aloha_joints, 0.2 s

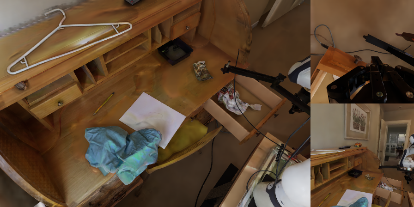R joints -55 32 -22 -124 15 142 -112, 91 -495 159, -10 17 -98, -42 89 20, 0. Camera 308 364 1054, 35 -38 -86, -74 -67 0
[-0.952, 0.564, -0.387, -2.170, 0.270, 2.484, -1.963, 0.00]

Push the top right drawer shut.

[-1.065, 0.646, -0.312, -2.168, 0.367, 2.597, -2.079, 0.00]
